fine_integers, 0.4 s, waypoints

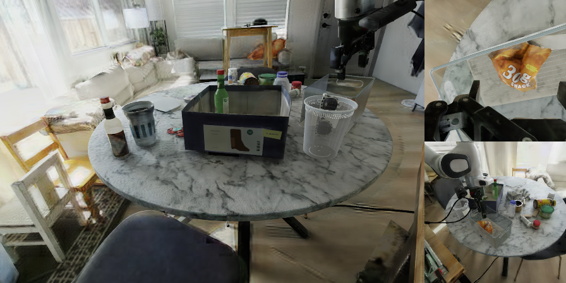R 380 -231 165, -13 -25 -96, 37 88 -28, 88. Camera 245 569 339, 59 -64 -49, -76 -65 -6
38040,-23144,16465,-6087,-29706,4125,8817

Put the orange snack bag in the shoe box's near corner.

38323,-25414,4936,-6322,-29887,4462,8802
